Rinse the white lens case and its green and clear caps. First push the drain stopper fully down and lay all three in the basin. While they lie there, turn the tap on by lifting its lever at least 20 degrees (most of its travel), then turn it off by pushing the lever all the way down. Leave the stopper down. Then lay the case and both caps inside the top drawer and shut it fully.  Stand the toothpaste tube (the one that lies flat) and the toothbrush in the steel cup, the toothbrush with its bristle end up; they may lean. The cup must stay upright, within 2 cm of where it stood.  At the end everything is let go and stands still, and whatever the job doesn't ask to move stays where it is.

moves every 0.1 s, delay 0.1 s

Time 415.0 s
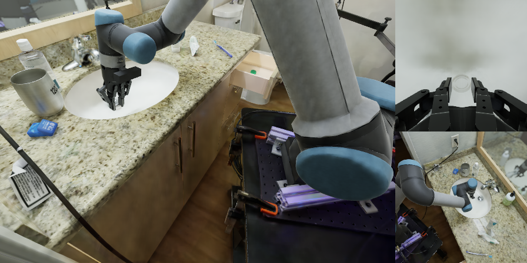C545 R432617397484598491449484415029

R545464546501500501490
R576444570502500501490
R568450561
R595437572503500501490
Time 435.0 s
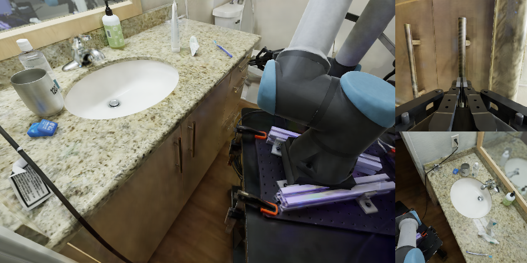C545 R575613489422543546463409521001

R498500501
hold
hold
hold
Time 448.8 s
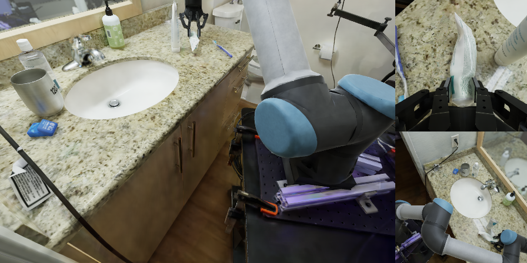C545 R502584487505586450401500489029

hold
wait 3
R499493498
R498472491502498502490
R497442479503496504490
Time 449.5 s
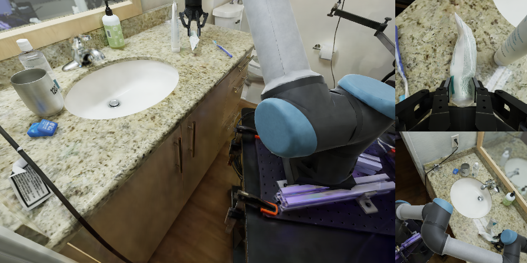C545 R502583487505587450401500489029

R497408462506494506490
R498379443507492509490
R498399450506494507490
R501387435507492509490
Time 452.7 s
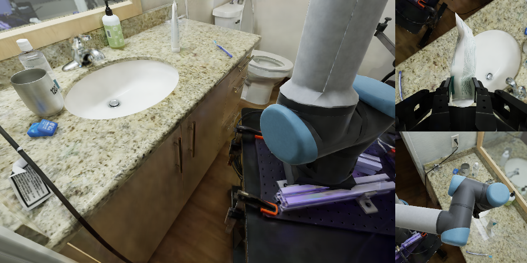C545 R496510436488596474411478460029

R406535501516482518490
R397536495517480520490
R390535486518478522490
R386534476518476524490
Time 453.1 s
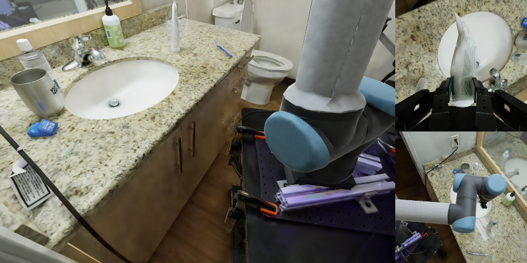C545 R474518436477596484422472445029

R383532464518474525490
R384530453518473526490
R386527441518472527490
R391524431518471527490
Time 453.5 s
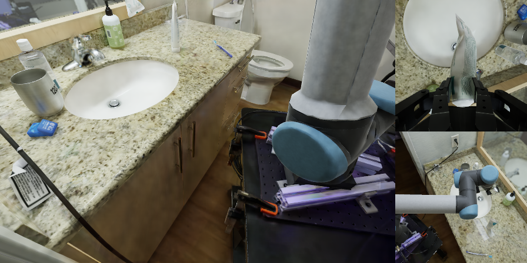C545 R447525429460591492442468425029

R398521421517471527490
R407518413517471527490
R417515407516472526490
R428512404515473525490
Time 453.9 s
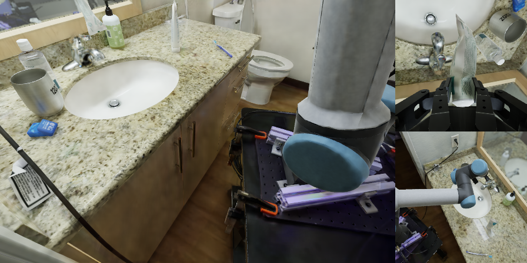C545 R421530411442581493469470410029

R439509403513474524490
R450507406512476522490
R460506411510478520490
R469505419509481518490
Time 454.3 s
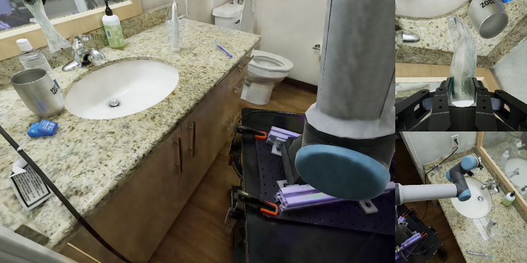C545 R406532388429569488495477403029

R477504430508484516490
R484503443506487513490
R490503458504491509490
R494503473503494506490
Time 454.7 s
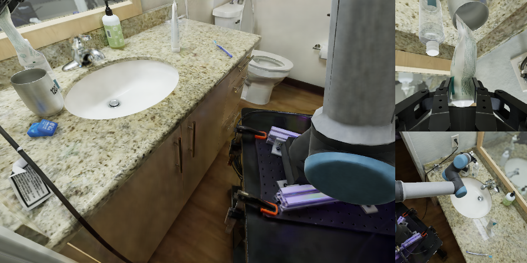C545 R399533370422560481512485402029

R496502485501497503490
R498502493
R499502497
R499502499
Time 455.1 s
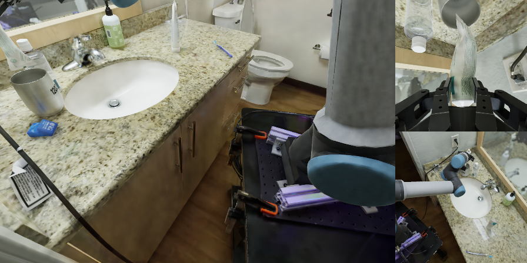C545 R398533365421557479516487402029

R499502500
R499502500
hold
hold
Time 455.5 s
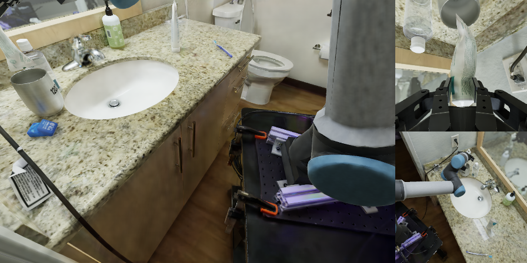C545 R398533365421557479516487402029

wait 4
R500505500
R500511500
R500517500
R500522500
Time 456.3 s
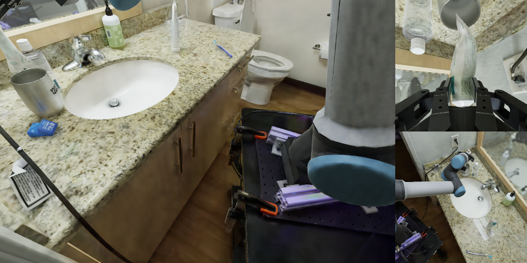C545 R398535365421557479516487402029

R501524500
R501523500
R501524500
R501524500
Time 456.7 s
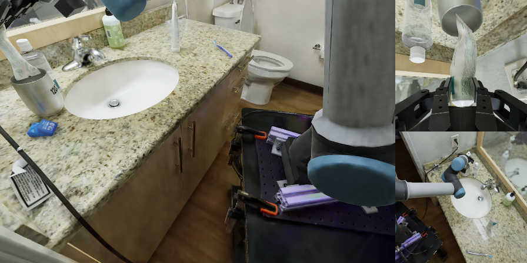C545 R398540365420557479516487402029

R500525500
R500525500
R500526500
R501524500
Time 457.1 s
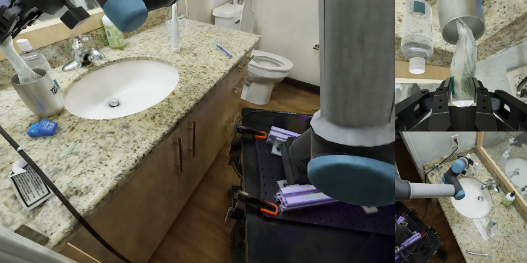C545 R398545365420557479516487402029

R501524500
R501524500
R501525500
R501525500
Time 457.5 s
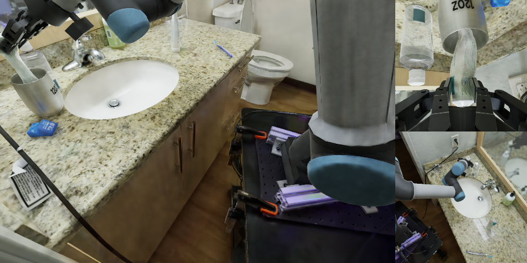C545 R398551365420557479516487402029

R500526500
R500524500
R500520500
R501516500
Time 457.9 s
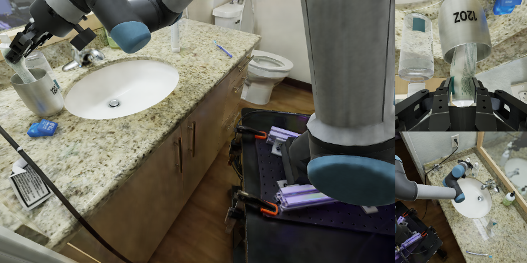C545 R398557365420557479516487402029

R501511500
R501508500
R501505500
R501504500
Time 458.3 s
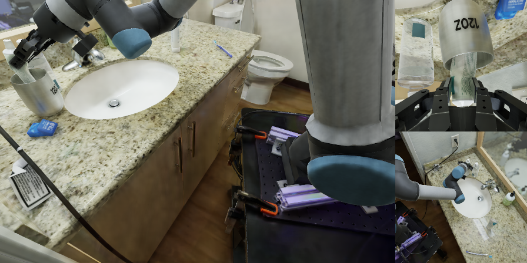C545 R398559365420557479516487402029

R501503500
R500502500
R500501501500500500532
R500501501500500500532
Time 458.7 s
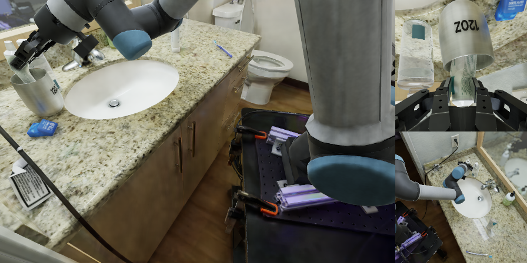C545 R398560365420557479516487402029

R500500501500500500532
R500500500500500500532
R500500500501500500521
R500500500501500500506
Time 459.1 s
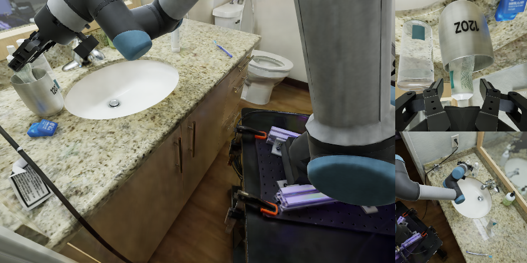C545 R398560365421557479516486402058

hold
hold
hold
hold
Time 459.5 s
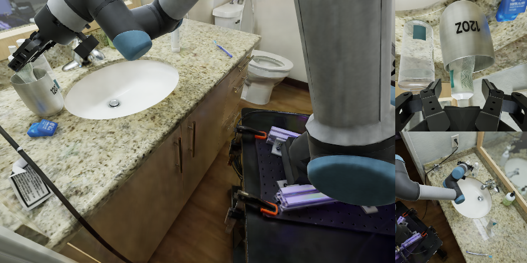C545 R398561365421557479516487402061

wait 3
R505496501
R510492503
R514489504
R517486505
R519485506
R516487505
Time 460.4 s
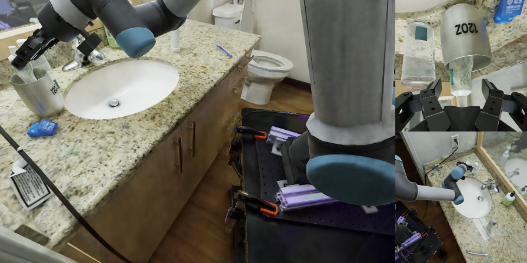C545 R401559366421557480516487402061

R516487505
R516487505
R518486506
R519485506
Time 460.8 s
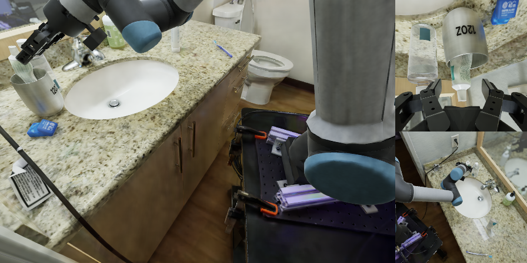C545 R405556367421557480516487402061

R520484506
R516487505
R512490504
R507493503
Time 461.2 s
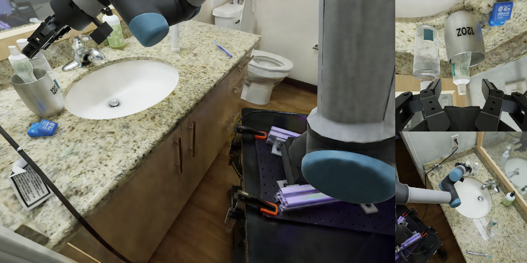C545 R409553368421557480516487402061

R504496502
R502497502
R501498501
R501498501
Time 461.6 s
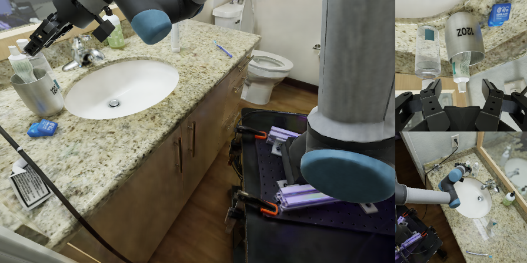C545 R410552368421557480516487402061

hold
hold
hold
hold
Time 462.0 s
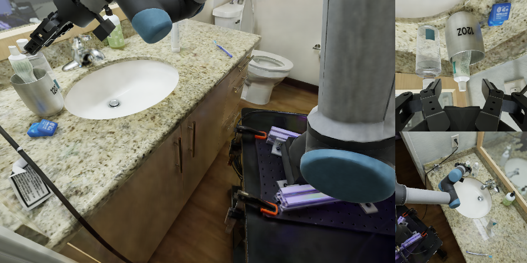C545 R411551368421557479516487402061

hold
R500501504499500499500
R503503515499503497500
R508505532498507493500
R515507553498511489500
R525509574497516484500
R537511591496520479500
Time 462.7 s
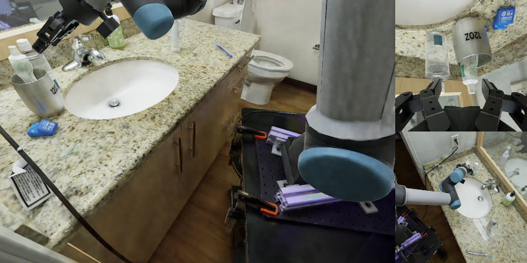C545 R413553375423561482511485402061

R551512604494523475500
R566512611493526472500
R555508587494520478500
R567507586493521476500
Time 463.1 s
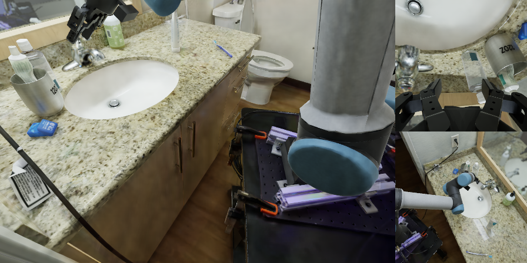C545 R423556398434575492490480402061

R579505584492522475500
R596502586491524472500
R580500567493519477500
R589497562492519476500
